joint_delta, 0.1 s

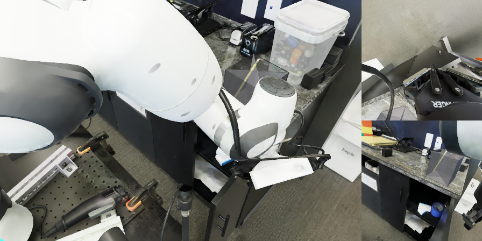R joints -55 43 27 -107 -31 146 -73, 560 -303 394, 3 -2 -100, -90 43 -4, 0. Camera 143 -474 1055, 47 52 -71, 74 -67 0

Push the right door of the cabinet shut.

R495534503524491483436499
